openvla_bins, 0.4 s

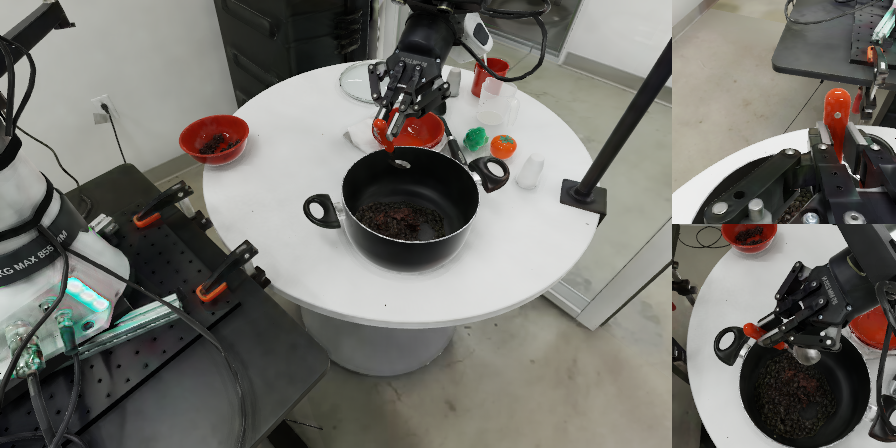R 71 -136 540, -42 91 -5, -85 -37 38, 16. Camera 579, -4 -65 -76

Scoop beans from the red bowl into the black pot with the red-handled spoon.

97 112 151 159 138 112 0
